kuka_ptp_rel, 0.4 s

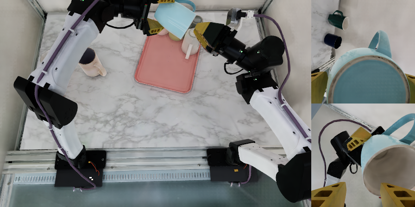R joints 11 69 46 37 -49 74, 331 -120 371, 51 84 16, 46 -11 -88, 38. L joints -25 113 119 -38 53 -75, 400 -37 357, 11 -94 -32, 25 -28 93, 76. Camera -34 7 810, 32 -1 -95, -2 -100 0

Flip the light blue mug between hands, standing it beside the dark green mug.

R: PTP_REL {A1 6.63, A2 6.95, A3 4.58, A4 0.08, A5 5.17, A6 -1.98}
R: GRIP(38.5)
L: GRIP(35.0)
